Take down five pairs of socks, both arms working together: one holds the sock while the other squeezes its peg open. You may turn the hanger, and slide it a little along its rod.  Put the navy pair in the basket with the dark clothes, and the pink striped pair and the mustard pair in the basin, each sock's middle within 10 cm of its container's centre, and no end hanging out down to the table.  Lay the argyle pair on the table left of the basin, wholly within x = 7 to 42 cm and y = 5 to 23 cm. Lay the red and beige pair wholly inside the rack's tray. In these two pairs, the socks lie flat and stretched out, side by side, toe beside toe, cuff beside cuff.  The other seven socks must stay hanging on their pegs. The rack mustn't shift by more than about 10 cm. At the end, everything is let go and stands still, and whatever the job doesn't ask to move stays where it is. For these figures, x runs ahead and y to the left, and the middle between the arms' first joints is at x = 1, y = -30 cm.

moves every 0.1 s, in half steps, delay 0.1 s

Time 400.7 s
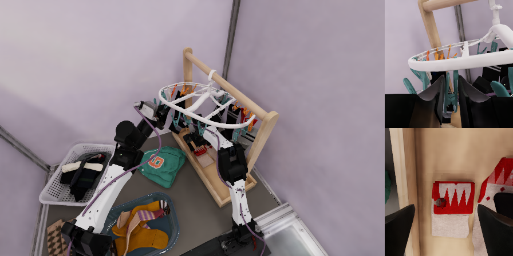C547 R510712408475591534581501559085 L478610384553467578585519451017

R511514509493498495500
R511512505
R511512505 L499498497
R510510506
R510510508
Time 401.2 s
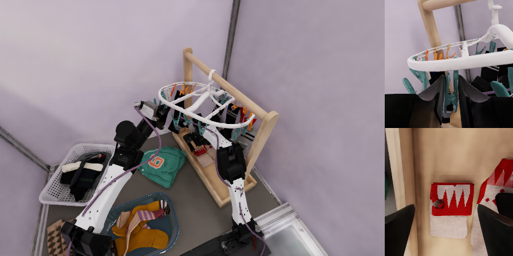C547 R510713409475591532580501560085 L478610384553467578585519451017

R510510506
R507508503
R504504500
hold
hold
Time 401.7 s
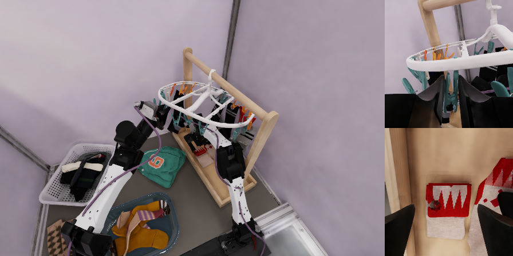C547 R511714409476592530580501560085 L478610384553467578585519451017

hold
L499496497
L499496497
L499494497
L499494497
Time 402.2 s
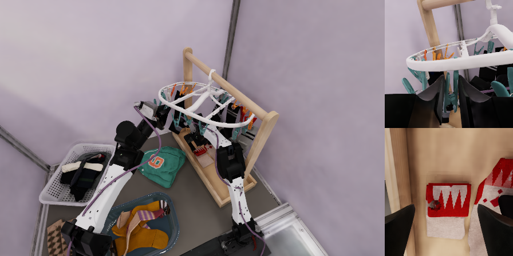C547 R511714409476592531580501560085 L478611384553467578585518450017

L499496497
L499496497
L499496497
L499496497
L497496497
L497496497
L497496497
L499496497
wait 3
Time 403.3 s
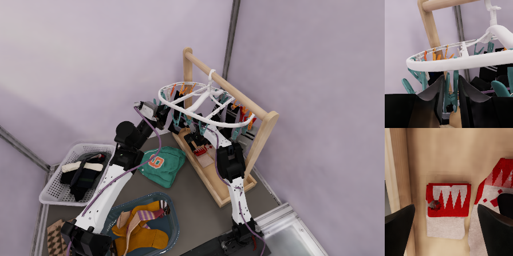C547 R511714409476592531580501560085 L478610384553466578585518450017

hold
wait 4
L509502489497494501500
L516504478497488501500
L519506469497480501500
L525510467500478500500
